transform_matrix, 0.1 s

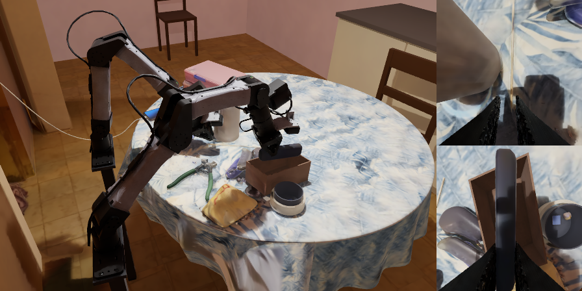R 528 -99 125, 34 2 -94, -4 -100 -3, 19. L 398 164 41, 55 -2 -84, -38 -90 -22, 22. Camera 103 -906 770, 24 79 -57, 96 -29 0
right matrix: 0.940 -0.040 0.338 0.528 -0.049 -0.999 0.016 -0.099 0.337 -0.032 -0.941 0.125; gripper: 0.019
left matrix: 0.747 -0.377 0.547 0.398 -0.437 -0.899 -0.022 0.164 0.500 -0.223 -0.837 0.041; gripper: 0.022

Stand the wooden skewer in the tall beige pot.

right matrix: 0.944 -0.039 0.329 0.522 -0.039 -0.999 -0.007 -0.107 0.329 -0.006 -0.944 0.127; gripper: 0.014
left matrix: 0.747 -0.369 0.553 0.401 -0.434 -0.901 -0.015 0.165 0.503 -0.229 -0.833 0.040; gripper: 0.017
